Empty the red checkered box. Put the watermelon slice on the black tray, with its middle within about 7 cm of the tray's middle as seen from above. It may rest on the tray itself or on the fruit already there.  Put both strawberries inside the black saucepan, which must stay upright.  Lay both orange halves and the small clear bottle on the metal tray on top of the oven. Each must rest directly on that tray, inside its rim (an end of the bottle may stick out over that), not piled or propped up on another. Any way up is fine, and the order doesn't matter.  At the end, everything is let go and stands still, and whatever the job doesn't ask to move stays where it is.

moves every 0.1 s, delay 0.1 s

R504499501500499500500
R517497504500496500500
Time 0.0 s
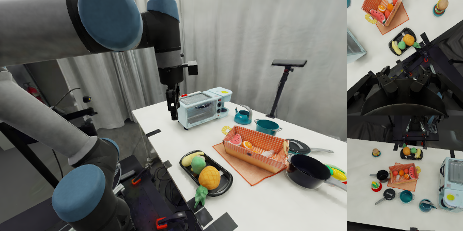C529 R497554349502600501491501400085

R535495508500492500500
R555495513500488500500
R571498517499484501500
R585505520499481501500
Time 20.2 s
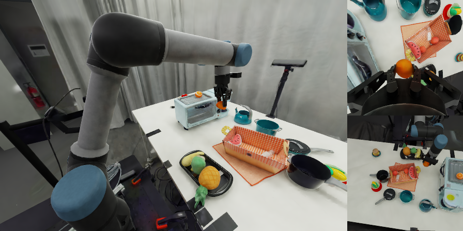C529 R559579412502599486524486404044

R500497500
hold
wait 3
R492499520501499500490
R470498568504495500490
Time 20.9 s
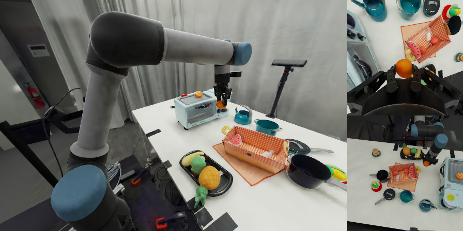C529 R559578413502599487524487404044

R435497624507491500490
R446500597506492501490
R428502603506492502490
R419503598506492503490
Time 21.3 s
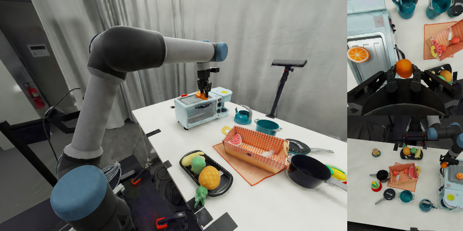C529 R540576446503600495532494406044

R428503586505493502490
R454504547502496502490
R484505515
R488505512
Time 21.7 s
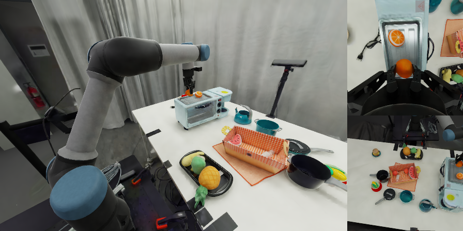C529 R517575471501600500539500408044

R500506500
R501505500
R501505500
R500506500
R500504500
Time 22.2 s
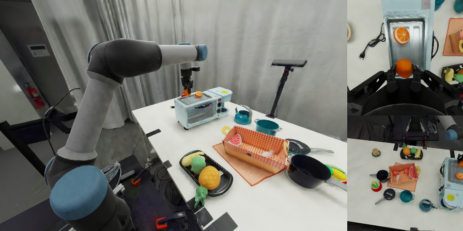C529 R517576471500600500539500408044

R500503500
R501502500
hold
hold
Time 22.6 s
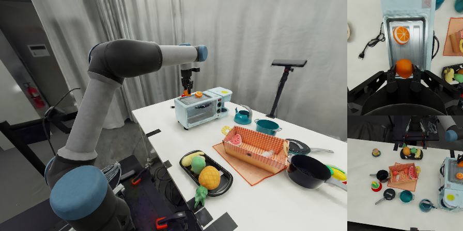C529 R517577471500600500539499408044

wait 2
R500505500
R499509500
R499513501
R499514501
R499514501
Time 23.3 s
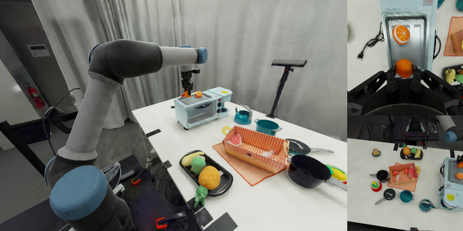C529 R517580472500600500539500408044

R498514501
R498512501
R498511501
R498507500
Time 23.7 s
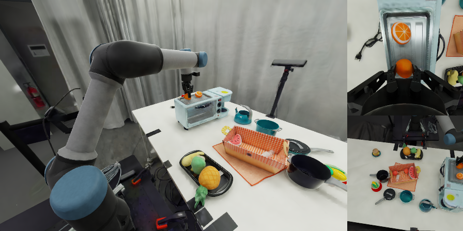C529 R517584472500600500539500408044

R498505500
R498503500500499501522
R499501501500499500522
R499500501500500500522
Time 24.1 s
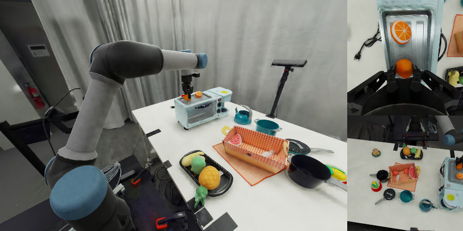C529 R517586472500600500540500408050

R499500500500500500516
R499498500
R499496500
R503473497501500499483
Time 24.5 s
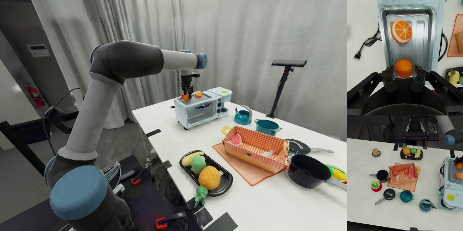C529 R516585472500600500540500408066

R506452493501500497483
R517444480503499490484
R526453468504499483500
R521472474504499486500
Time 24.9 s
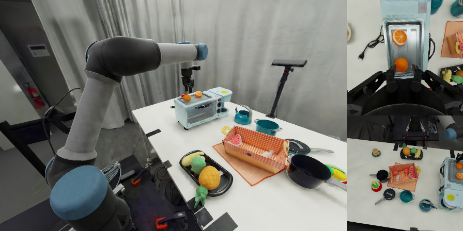C529 R521571466509600502541498409049

R510484488502500493500
R501494500
R500495499
R500495499
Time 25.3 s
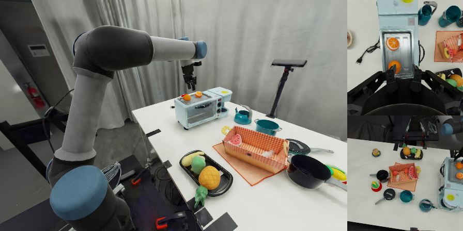C529 R524568463515599504541497409049

R500496499
R500497500
R500498500
hold
hold
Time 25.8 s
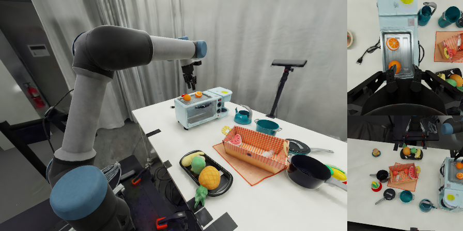C529 R524567463515599504541497409049

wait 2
R506503497
R523512489
R548525476502500499500
R571540460503499498500
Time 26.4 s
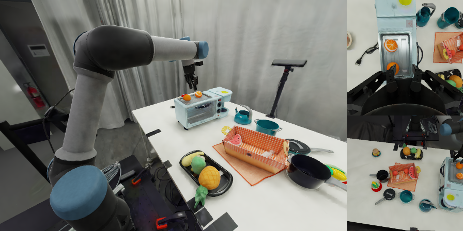C529 R531570460516599505541498409049

R587552442504499497500
R596559425503499496500
R598564409503500494500
R592565396502499493500
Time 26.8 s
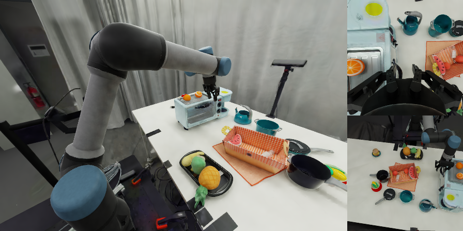C529 R565588436522597510541500409049

R555544429501499496500
R548542425501499496500
R545544415500500495500
R554556383500500493500
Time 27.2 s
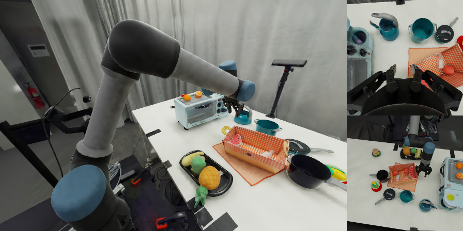C529 R587604406529595512542499409049

R538547393499500493500
R525539409499499494500
R514530430498500495500
R507521456
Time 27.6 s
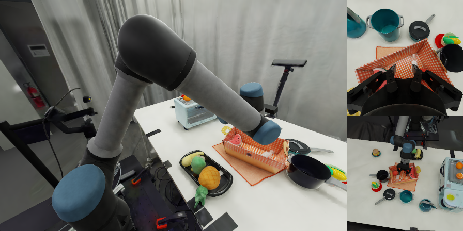C529 R599617372537592511542494409049

R502513480
R500507495
R499506499
R499506499
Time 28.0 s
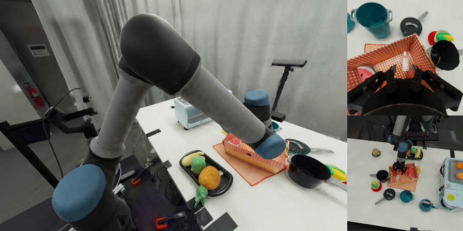C529 R600618367538592510541493409049

R499506500
R499505500
R499504500
R499502500
hold
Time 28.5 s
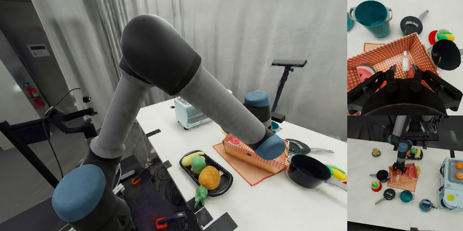C529 R600620367538592510541493409049

hold
hold
R502505500
R504510500
R505514500
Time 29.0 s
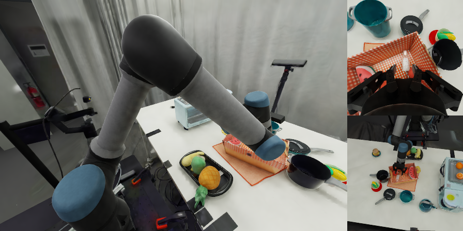C529 R600621367537592510541493409049

R506513500
R506513500
R507512500500499500500
R507512500
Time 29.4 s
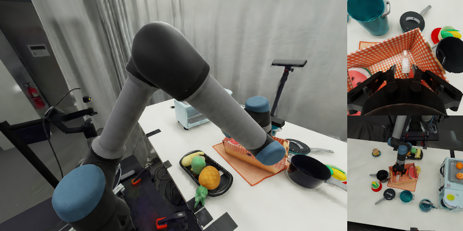C529 R602627367537592510542493409049

R507511501
R507512501
R507512502
R507510502
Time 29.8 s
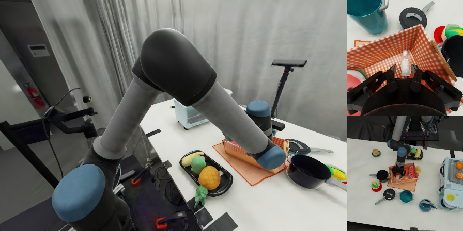C529 R604632367537592510542493410049

R506507501
R504504501
R503502501
R502500501500500499460
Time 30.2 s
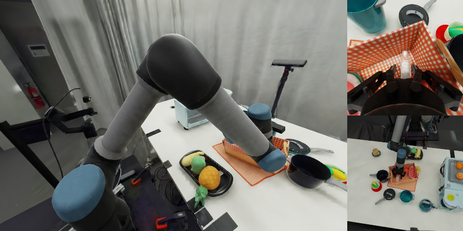C529 R605634368537592510542494410049

R502499501500500499460
R501499501500500499460
R501499501500500500468
R501499501500500500470
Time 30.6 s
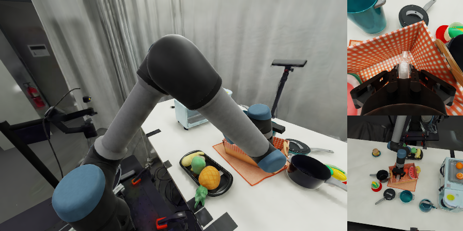C529 R605634368537592511542493410030

R501499501500500500471
R500500501500500500471
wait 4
R492478498
R485456496
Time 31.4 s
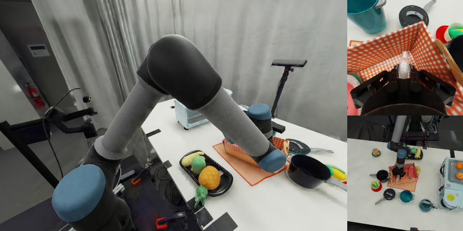C529 R605633368537592511542493410030

R481438499
R483438503
R480444518
R476451531
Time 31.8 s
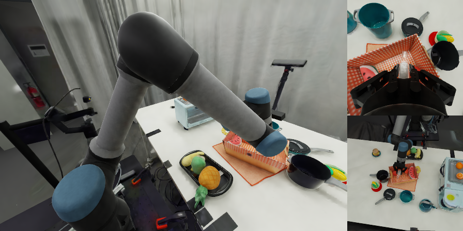C529 R598612369537592510542493410030

R473458542
R472459544500499499490
R472459545
R472459545
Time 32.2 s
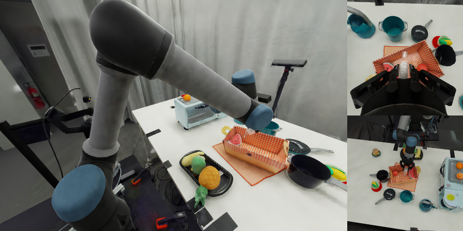C529 R587599384537592511543493410030

R473459545
R473459545501499499490
R473459545
R473459544
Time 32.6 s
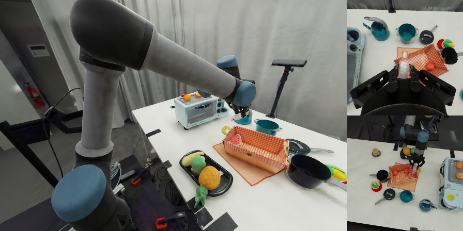C529 R577586401537592511544494410030

R483472528
R493485512
R500495500
R500495499
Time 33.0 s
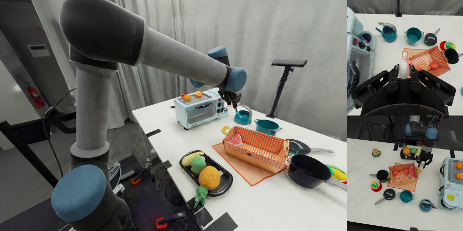C529 R573580408537592512544494410030

R500496499
R500498499
hold
hold
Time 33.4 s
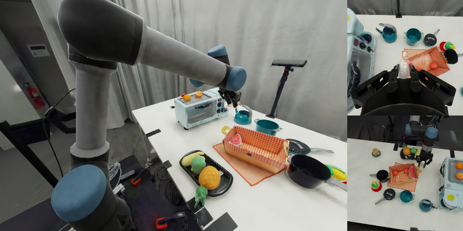C529 R573579408537592512544494410030

R495500514500499500490
R481500550499499501490
R459501597
R435503630499499501490
R451505591
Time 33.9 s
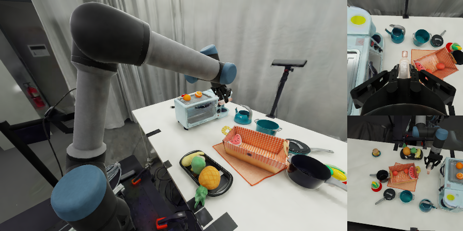C529 R560578435537592512545493411030

R442506586
R439507579500499500490
R434507582
R467507538
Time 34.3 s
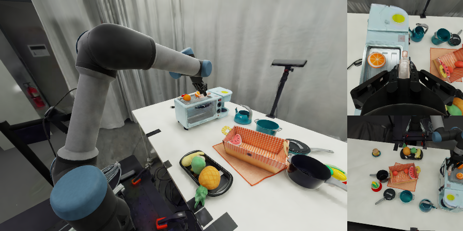C529 R537579465537592513546493412029

R490505510
R499505501
R499505501
R499504501
R499504501
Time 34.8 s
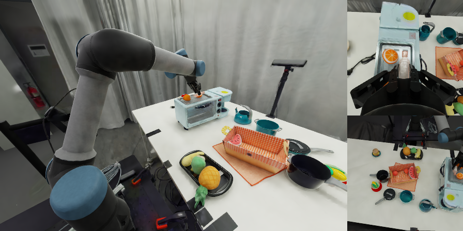C529 R535579467537592512546493412029

R500503501
R500502501
hold
hold
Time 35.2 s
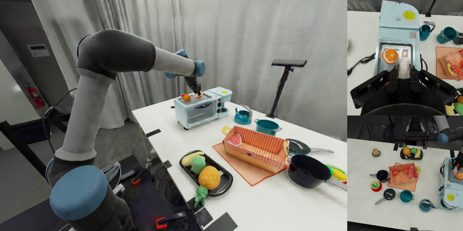C529 R535580467537592512546493412029

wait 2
R499505500500502500490
R497509500500505500490
R497513500500505500490
R498514500
R499513500
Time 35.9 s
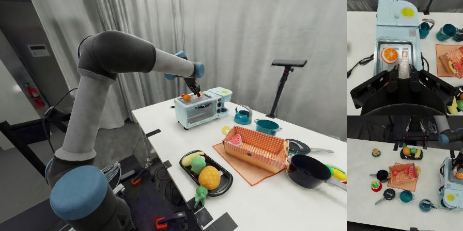C529 R534583468537592510542493409029

R500510500
R500507500
R500505499
R499504499500500500514
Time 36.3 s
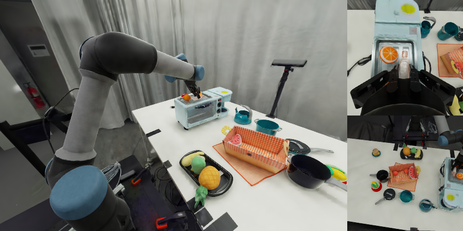C529 R534586468537592510542493409029

R499502499500500500514
R500501500500500500514
R500500499500500500508
R499498499
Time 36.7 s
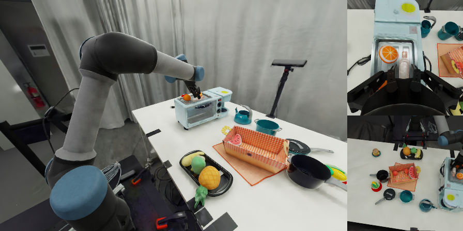C529 R534586468537592510542493409043

R498496499
R493479498
R488464497
R493457489497502501515
